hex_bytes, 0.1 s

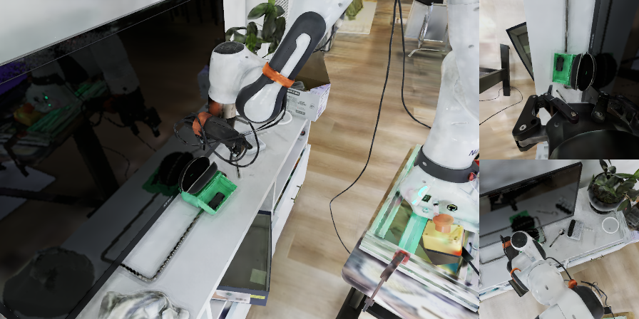R -70 609 720, -13 99 6, -90 -15 42, 87. Camera 817, -1 66 75, 100 1 0

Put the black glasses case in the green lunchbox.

done
